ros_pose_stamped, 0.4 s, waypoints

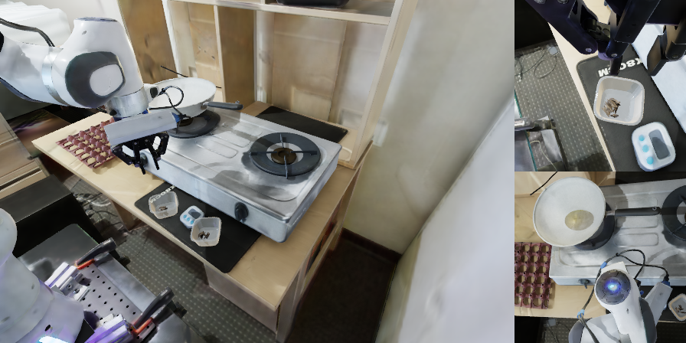R 364 78 184, 0 0 -100, 91 -41 0, 31. Camera 101 -466 624, 61 44 -65, 58 -81 -1
pose: {position: {x: 0.3639, y: 0.0778, z: 0.1836}, orientation: {x: 0.840, y: 0.542, z: -0.003, w: 0.000}}
gripper: {position: 0.0313}

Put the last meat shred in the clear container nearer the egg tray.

finished: true
